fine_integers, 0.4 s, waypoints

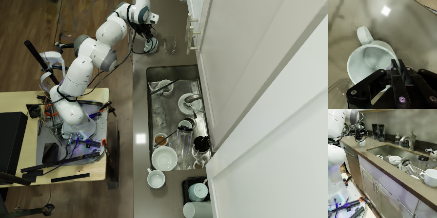R 456 558 55, 4 -8 -100, -49 87 -9, 8. Camera 477 -586 1220, 4 45 -89, 100 -8 0
45589,55798,5461,-7930,30131,-1341,762

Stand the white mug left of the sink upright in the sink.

45751,54601,8586,-7795,30211,-1302,7
